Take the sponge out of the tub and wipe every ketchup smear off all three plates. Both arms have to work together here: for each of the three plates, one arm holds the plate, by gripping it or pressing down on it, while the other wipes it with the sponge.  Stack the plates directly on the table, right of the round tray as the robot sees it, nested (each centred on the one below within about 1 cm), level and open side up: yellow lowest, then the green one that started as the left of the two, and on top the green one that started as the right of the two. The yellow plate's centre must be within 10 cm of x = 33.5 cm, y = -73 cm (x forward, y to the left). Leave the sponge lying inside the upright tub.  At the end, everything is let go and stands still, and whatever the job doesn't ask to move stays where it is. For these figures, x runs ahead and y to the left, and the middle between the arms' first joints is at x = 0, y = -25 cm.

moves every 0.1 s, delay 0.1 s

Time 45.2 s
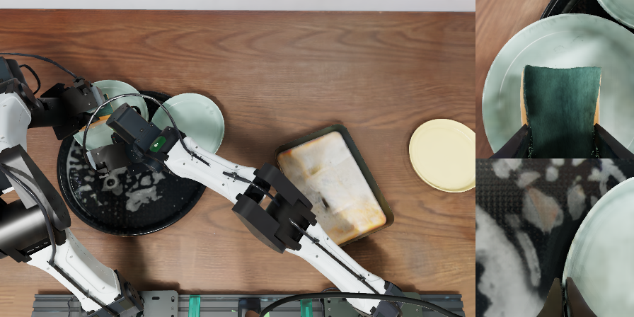C571 R434730328438575521470452582003 L425711347542582538533526409039

L510553489490501495490
L508546488490501496490
L492527502495500498490
L479513515499499500490
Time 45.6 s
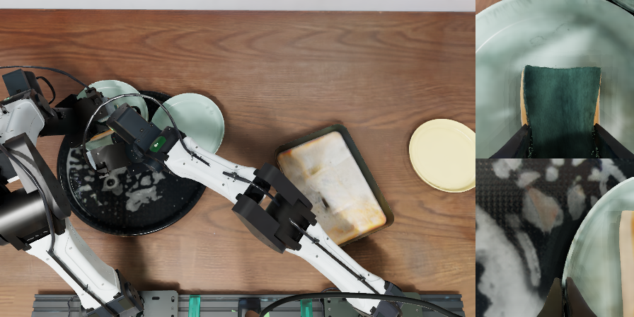C571 R434730328438575521470452582003 L428723344545583532533518407039

L478506522501499501490
L480505523502500502490
L487510503
L493514485497498500490
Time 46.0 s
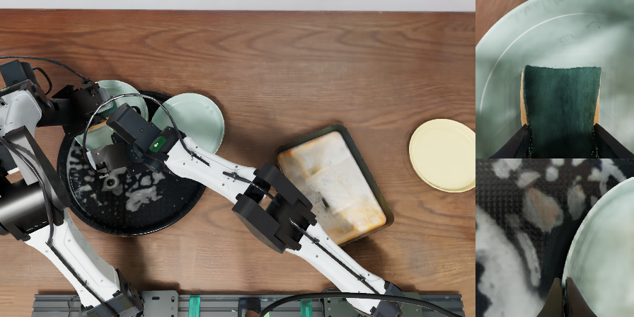C571 R434730328438575521470452582003 L425721351545582535532522408039

L503517475495499499490
L511517469493500498490
L498513487495500500490
L483508506498499502490
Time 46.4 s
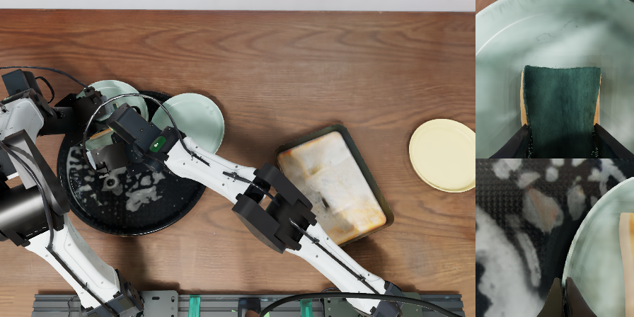C571 R434730328438575521470452582003 L427723345546582534533519408039

L483506517
L485506523500501503490
L491512502497499501490
L495516482493498499490
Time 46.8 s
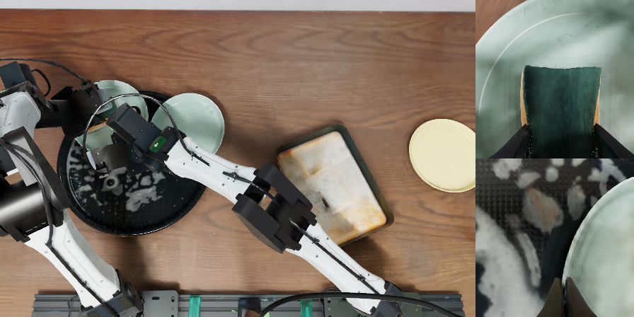C571 R434730328438575521470452582003 L425721350545582536533522408039

L506509471491499498490
L513499467490501497490
L498475486497499501490
L480454509505498505490
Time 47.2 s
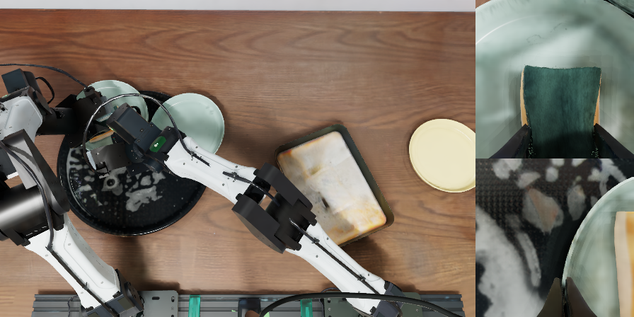C571 R434730328438575521470452582003 L429721342549583528534511407039

L478435506499493501490
L480425494490487495490
R500491498 L469434498490483494490
R500482496 L456447512494482496490
